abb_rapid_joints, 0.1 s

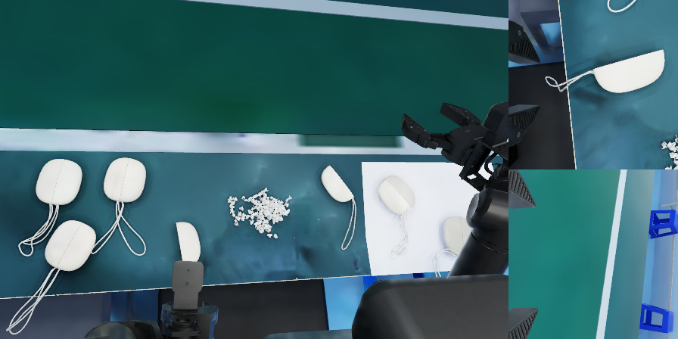R joints 3 -14 -21 -139 10 73 49, 488 -337 171, 80 23 -56, 28 -96 0, 108. L joints -33 91 -104 -166 95 7 75, 74 190 55, 10 -1 -99, -11 -99 0, 50. Camera 149 202 844, 27 -19 -94, -5 -98 19
T_ROB_R: MoveAbsJ [3.3,-14.2,-21.1,-139.0,10.2,72.9,48.6], vmax, fine, tool0;
T_ROB_R: g_MoveTo 107.8;
T_ROB_L: MoveAbsJ [-33.3,90.7,-104.5,-166.0,95.4,6.7,74.8], vmax, fine, tool0;
T_ROB_L: g_MoveTo 49.8;

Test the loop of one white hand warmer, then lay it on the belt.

T_ROB_L: MoveAbsJ [-33.1,90.0,-104.7,-164.9,94.9,6.4,74.5], vmax, fine, tool0;
T_ROB_L: g_MoveTo 49.9;
